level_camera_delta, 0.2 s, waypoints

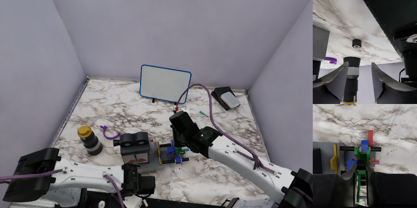R 114 659 337, -13 77 62, 98 1 19, 15. L -160 746 185, -28 94 21, -62 -1 -79, 44. Camera 810, 2 78 63, 100 -3 0

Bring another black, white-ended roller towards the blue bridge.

R500500500500500500485 L500500500500500500499
